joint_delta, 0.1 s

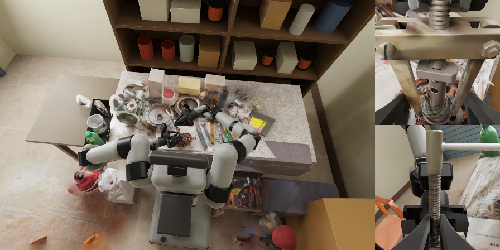R joints -44 30 -63 -79 52 4 -83, 356 61 160, -56 82 -8, 76 48 -44, 9. L joints -12 71 -65 -119 54 -24 -17, 322 40 80, 48 -87 -16, -74 -49 45, 51. Camera -199 -32 1178, 48 2 -88, 7 -100 2

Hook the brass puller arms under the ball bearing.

R500500500500500500500491 L497501501498502502500523
